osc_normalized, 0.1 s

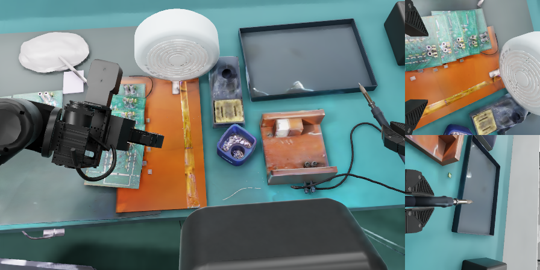R 416 -402 89, 80 26 -55, 29 -96 -2, 18. L 419 169 152, 40 -15 -91, -34 -94 1, 94. Camera 30 53 911, 44 -3 -90, -8 -100 0

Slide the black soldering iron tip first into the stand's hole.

[0.047, 0.021, 0.006, 0.055, -0.009, -0.055, 1.00, 0.000, 0.000, 0.000, 0.000, 0.000, 0.000, -0.75]
